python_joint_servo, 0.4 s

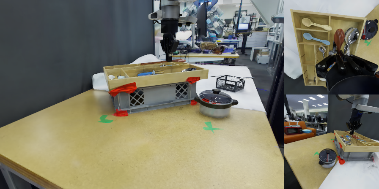R joints -12 42 6 -77 -5 119 -67, 728 -102 199, 0 0 -100, -87 49 0, 12. Camera 322 575 315, 61 -71 -35, -77 -64 -4
arm.servo_j([-0.217, 0.728, 0.112, -1.347, -0.090, 2.071, -1.164])
arm.gripper.move(0.012)

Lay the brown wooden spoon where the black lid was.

arm.servo_j([-0.216, 0.687, 0.115, -1.413, -0.087, 2.099, -1.151])
arm.gripper.move(0.000)
